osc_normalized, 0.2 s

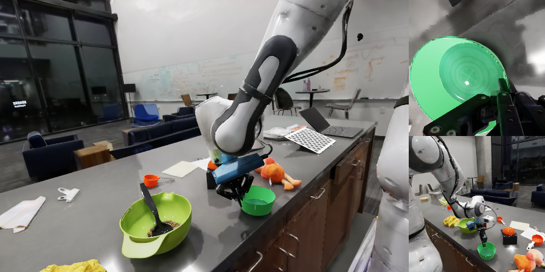R 377 29 35, -14 -23 -96, 48 84 -27, 4. Camera 10 467 413, 74 -62 -25, -65 -76 -7

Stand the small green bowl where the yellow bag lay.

[-0.004, -0.003, 0.003, 0.000, 0.000, 0.000, 0.92]
